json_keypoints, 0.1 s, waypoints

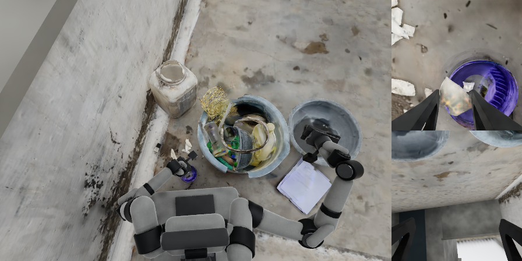R 364 -540 523, 73 -23 -64, 40 91 13, 89. L 343 39 77, 18 -23 -96, -78 -62 0, 35. Camera 61 -8 1404, 36 -2 -93, -7 -100 -1
{"right": {"points": [275.8, -511.9, 599.9, 342.3, -589.3, 516.4, 385.6, -490.2, 530.1]}, "left": {"points": [321.4, 67.2, 192.2, 321.3, 22.4, 77.6, 364.3, 56.5, 77.4]}}

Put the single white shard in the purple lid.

{"right": {"points": [275.6, -511.9, 600.4, 342.1, -589.3, 517.0, 385.6, -490.4, 531.1]}, "left": {"points": [304.5, 53.6, 186.0, 303.7, 10.1, 71.2, 346.7, 39.4, 71.6]}}
